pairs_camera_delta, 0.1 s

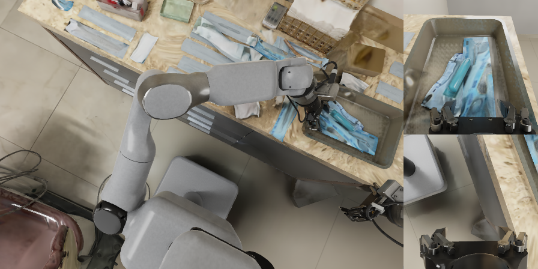R 465 200 750, -5 9 99, 71 -70 10, 85. L 427 -45 831, 63 38 68, -40 91 -13, 71. Camera 1676, 1 -14 -99

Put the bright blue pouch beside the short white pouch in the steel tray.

R: position x=+0 y=+0 z=+0 rotation rx=+0.0 ry=+0.1 rz=+0.0 grip=-1 | L: position x=-8 y=-6 z=-24 rotation rx=-0.1 ry=-0.1 rz=+0.2 grip=+1
